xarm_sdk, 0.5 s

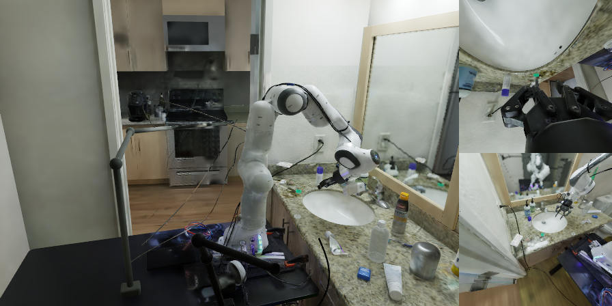R 433 145 113, -23 71 -67, -96 -28 3, 48. Camera -408 -1120 744, 25 92 -30, 97 -26 0
arm.set_servo_cartesian([432.8, 144.9, 113.4, 177.2, 47.8, -76.1])
arm.set_gripper_position(459)

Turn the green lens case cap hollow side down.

arm.set_servo_cartesian([434.4, 221.4, 97.1, 178.0, 54.6, -71.9])
arm.set_gripper_position(460)
